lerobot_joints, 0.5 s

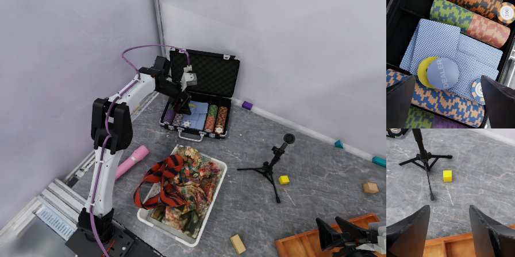R joints -13 69 30 23 -47 -11, 350 -260 178, 80 57 -19, 57 -82 -1, 50. L joints 13 140 125 -47 46 48, 563 326 93, 47 -64 -61, -76 -64 8, 82. Camera 65 -2 786, 48 29 -83, 52 -86 0
{"right_j1.pos": -13.4, "right_j2.pos": 68.8, "right_j3.pos": 30.1, "right_j4.pos": 23.0, "right_j5.pos": -46.9, "right_j6.pos": -10.9, "right_grip.pos": 60, "left_j1.pos": 13.0, "left_j2.pos": 140.0, "left_j3.pos": 125.3, "left_j4.pos": -47.3, "left_j5.pos": 46.1, "left_j6.pos": 48.5, "left_grip.pos": 98}

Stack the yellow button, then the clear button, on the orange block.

{"right_j1.pos": -13.4, "right_j2.pos": 68.8, "right_j3.pos": 30.1, "right_j4.pos": 23.0, "right_j5.pos": -46.9, "right_j6.pos": -10.9, "right_grip.pos": 60, "left_j1.pos": 13.0, "left_j2.pos": 144.6, "left_j3.pos": 130.3, "left_j4.pos": -47.5, "left_j5.pos": 45.7, "left_j6.pos": 48.0, "left_grip.pos": 99}
